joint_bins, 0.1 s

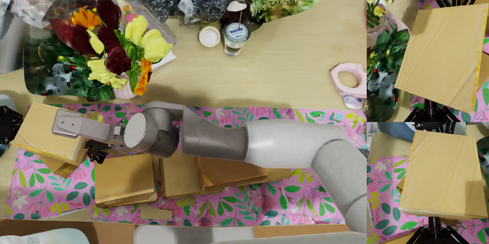R joints 54 3 -79 -86 55 52 -8, 371 240 94, 24 64 -73, 95 -31 3, 2. L joints -68 70 89 -59 -36 -42 -67, 449 383 102, 19 -70 -69, -92 11 -37, 2. Camera 118 49 823, 36 -6 -93, -16 -99 0

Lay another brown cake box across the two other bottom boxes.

129 128 127 129 129 128 128 10 128 129 128 126 129 129 129 9
